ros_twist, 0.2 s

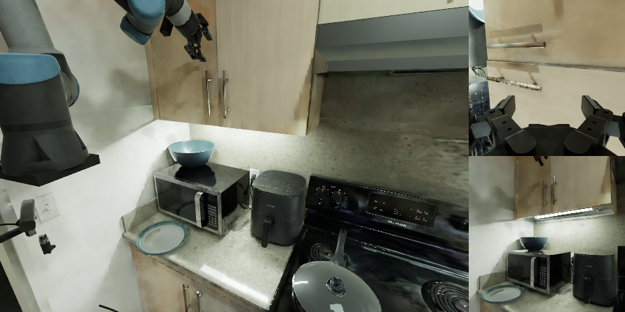R 519 -161 909, 85 -13 -51, 50 -7 86, 85. Camera -307 -546 789, 90 30 -32, 32 -95 0

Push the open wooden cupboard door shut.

finished: true
